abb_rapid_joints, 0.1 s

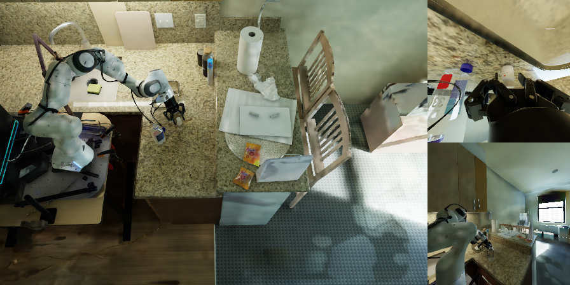R joints 83 67 -46 -107 8 147 107, 537 252 28, 33 -55 -77, 85 52 0, 61. Camera 691 -721 1641, 3 45 -89, 100 -5 1
MoveAbsJ [82.9,67.1,-45.8,-106.9,7.8,146.6,107.0], vmax, fine, tool0;
g_MoveTo 60.5;

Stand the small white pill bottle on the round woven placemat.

MoveAbsJ [83.1,66.8,-45.9,-107.2,7.7,146.5,107.0], vmax, fine, tool0;
g_MoveTo 60.3;
